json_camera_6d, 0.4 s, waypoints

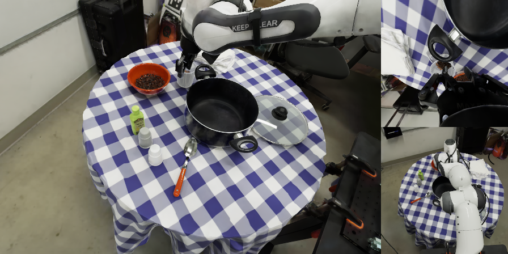R -23 -210 746, -21 47 86, -49 71 -50, 51. Camera 573, 11 -58 -80
{"arm": {"position": [-0.023, -0.210, 0.746], "rotation": [0.845, 0.528, -0.086, -0.494, 0.709, -0.504], "gripper": 0.051}}

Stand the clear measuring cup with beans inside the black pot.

{"arm": {"position": [-0.034, -0.208, 0.763], "rotation": [0.846, 0.530, -0.055, -0.482, 0.718, -0.502], "gripper": 0.051}}
